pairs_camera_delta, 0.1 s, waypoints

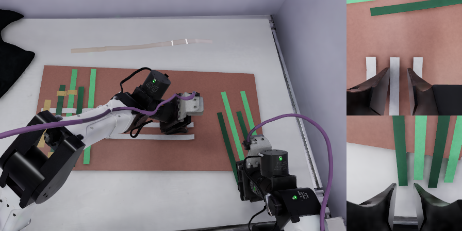R 197 189 822, -16 -6 99, 98 -14 15, 26. L 37 27 882, 79 25 56, 2 90 -43, 31. Camera 847, 11 -39 -91

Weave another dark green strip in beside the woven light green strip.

R: position x=-8 y=-4 z=+5 rotation rx=+0.1 ry=-2.1 rz=-1.2 grip=-1 | L: position x=+11 y=-6 z=+6 rotation rx=+1.9 ry=+0.7 rz=-0.8 grip=+1
